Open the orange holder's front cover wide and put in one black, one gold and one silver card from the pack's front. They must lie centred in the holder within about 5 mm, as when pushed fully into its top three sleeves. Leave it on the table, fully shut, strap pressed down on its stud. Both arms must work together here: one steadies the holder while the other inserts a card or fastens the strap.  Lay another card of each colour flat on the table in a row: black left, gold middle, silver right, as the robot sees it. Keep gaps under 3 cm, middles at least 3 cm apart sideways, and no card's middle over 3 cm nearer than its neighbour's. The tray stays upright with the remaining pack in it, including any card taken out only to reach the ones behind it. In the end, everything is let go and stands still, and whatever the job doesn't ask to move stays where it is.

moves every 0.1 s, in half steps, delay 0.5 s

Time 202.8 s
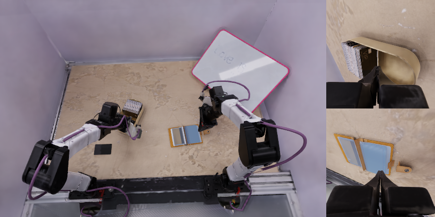C562 R543725340462592505592538511000 L455725353550576541475559423000

L493412497520500499500
L490408475522500497500
L484406452524500496500
L487428457520500497500
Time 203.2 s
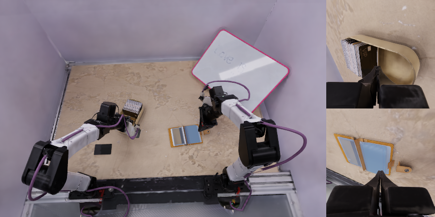C562 R543725340462592505592538511000 L454724353550576541476558422000

L489462467512500500500
L496494485
L497506492
L497502494
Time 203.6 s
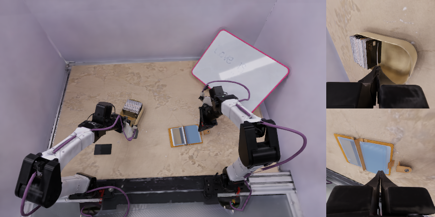C562 R543725340462592505592538511000 L453715350551573545477562425001

hold
L500496498
L498494500
L498490502
